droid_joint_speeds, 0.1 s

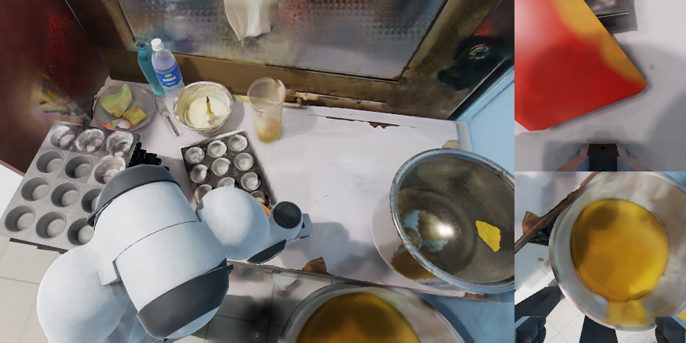R joints 0 -38 1 -159 0 121 45, 330 -216 316, 0 -2 -100, 1 -100 2, 78. L joints -12 29 4 -142 -5 171 -22, 454 161 14, 1 2 -100, 89 -46 0, 0. Camera 274 45 966, 26 33 -91, 79 -62 0

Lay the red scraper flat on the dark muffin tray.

[0.00, 0.00, 0.00, 0.00, 0.00, 0.00, 0.00, 0.00, 0.00, -0.01, 0.04, -0.02, -0.27, 0.00, -0.38, 1.00]
